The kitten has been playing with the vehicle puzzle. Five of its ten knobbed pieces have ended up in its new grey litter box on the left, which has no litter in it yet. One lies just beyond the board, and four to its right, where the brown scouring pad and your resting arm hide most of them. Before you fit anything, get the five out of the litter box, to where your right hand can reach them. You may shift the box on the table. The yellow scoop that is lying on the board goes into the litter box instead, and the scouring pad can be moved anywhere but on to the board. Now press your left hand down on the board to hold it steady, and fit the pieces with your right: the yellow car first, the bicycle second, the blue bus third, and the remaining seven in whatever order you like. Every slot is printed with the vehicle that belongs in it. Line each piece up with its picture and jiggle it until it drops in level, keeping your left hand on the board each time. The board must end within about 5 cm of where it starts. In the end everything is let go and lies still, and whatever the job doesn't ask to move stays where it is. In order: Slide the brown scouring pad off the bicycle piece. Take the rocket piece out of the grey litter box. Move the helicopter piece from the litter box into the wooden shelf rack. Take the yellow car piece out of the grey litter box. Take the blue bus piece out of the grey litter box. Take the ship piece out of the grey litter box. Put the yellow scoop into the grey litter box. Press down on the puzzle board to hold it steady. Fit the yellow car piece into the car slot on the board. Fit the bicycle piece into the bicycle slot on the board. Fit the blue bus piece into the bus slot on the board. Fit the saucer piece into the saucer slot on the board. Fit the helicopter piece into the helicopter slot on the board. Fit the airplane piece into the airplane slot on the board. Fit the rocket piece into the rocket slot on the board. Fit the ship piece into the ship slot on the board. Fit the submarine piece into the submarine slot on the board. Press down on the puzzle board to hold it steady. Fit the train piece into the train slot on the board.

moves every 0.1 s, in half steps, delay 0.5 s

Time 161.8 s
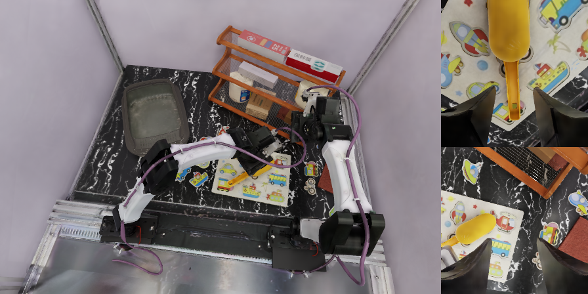C562 R569695365493578563600502508053 L531725347534591522552501415048

L495514509504496504500
L495512509504496504500
L495512509504496504500
L497512508504496504500
L497510508
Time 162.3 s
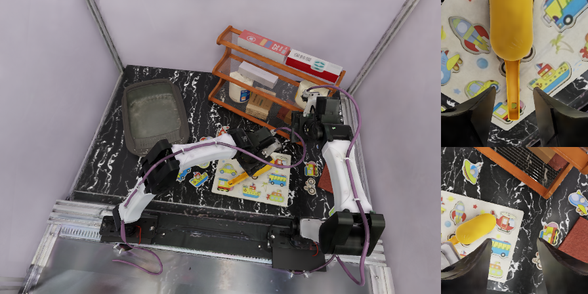C562 R569695365493578563600502508053 L531726347532592522555501416048

L499510506
L498508504
L500504502
hold
hold
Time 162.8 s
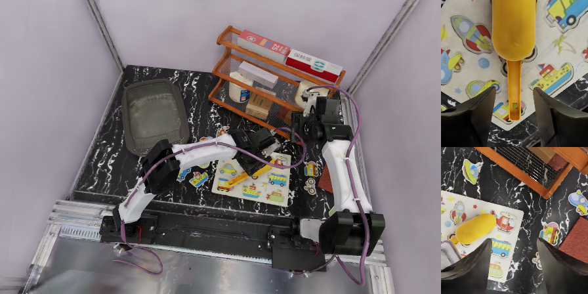C562 R569695365493578563600502508053 L531726348531592523556502417048

hold
L504506500
L506512501
L510524503
L512532503498502500500
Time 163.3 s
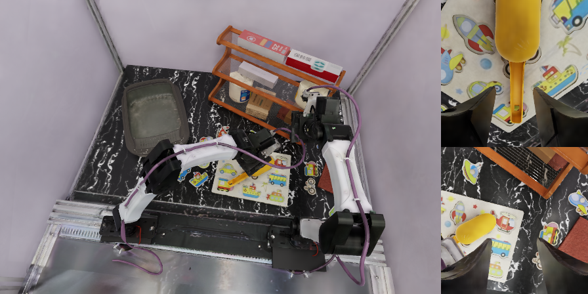C562 R569695365493578563600502508053 L530728348530592525556504417048

L512532503
L512526503
L510522501
L510522501
L508520499
L504522498
L504518498
